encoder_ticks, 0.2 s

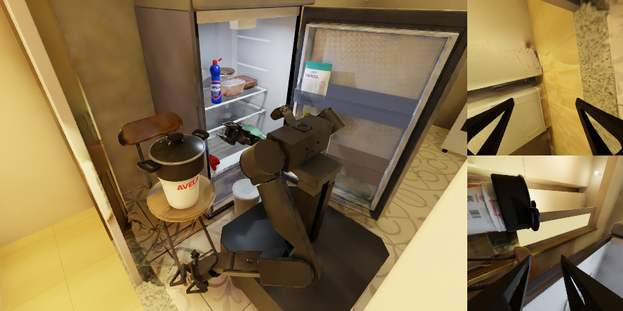R joints -34 9 48 -110 39 4 -23, 327 129 710, 1 85 53, 2 -53 85, 49. L joints -46 -9 35 102 -41 -4 -31, 40 558 298, 32 80 -50, -19 -47 -86, 99. Camera -443 701 1224, 63 -53 -56, -64 -77 0
1663,2147,2593,801,2487,2099,1786,49,1524,1946,2449,3212,1586,2002,1695,99

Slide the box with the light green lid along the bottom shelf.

1761,2169,2580,773,2552,2021,1822,50,1524,1946,2449,3212,1586,2002,1695,100
